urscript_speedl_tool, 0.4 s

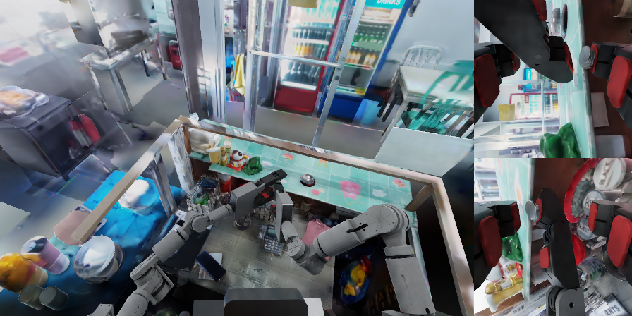R 201 1002 713, 0 54 84, -3 84 -54, 106. L 220 934 747, 81 11 57, -11 99 -3, 106. Camera 1241, 1 71 70, 100 -1 0

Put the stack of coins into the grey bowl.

speedl(in_tool([0.000, 0.000, 0.000, 0.00, 0.00, 0.00]), a=5) # right
rq_move(0) # right
speedl(in_tool([0.011, 0.004, -0.030, 0.01, 0.00, 0.00]), a=5) # left
rq_move(0) # left
